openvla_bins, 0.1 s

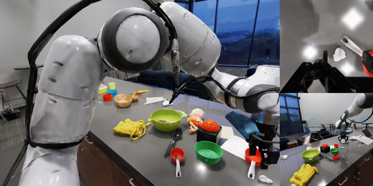R 430 246 563, 10 95 31, 8 -32 95, 64. Camera 537, -6 -94 -32

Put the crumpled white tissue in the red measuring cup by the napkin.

132 129 128 128 130 130 184
